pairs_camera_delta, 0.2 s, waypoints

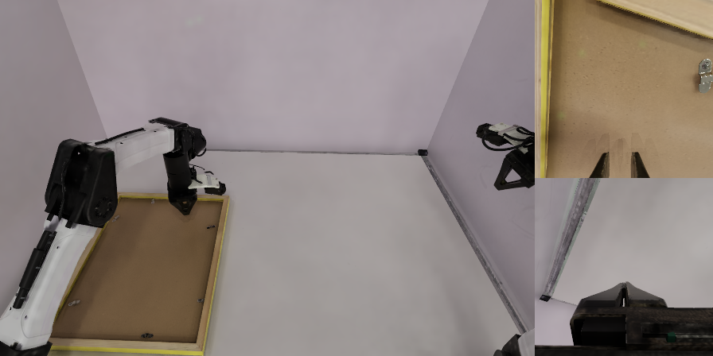R 473 12 656, -18 53 83, -87 30 -38, 0. L -223 83 891, -2 77 64, 24 62 -74, 18. Camera 688, 1 -76 -65

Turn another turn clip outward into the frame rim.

R: position x=+0 y=+0 z=+1 rotation rx=-0.5 ry=+0.1 rz=+0.0 | L: position x=+30 y=-3 z=-25 rotation rx=+1.7 ry=-3.4 rz=-3.9 grip=-1
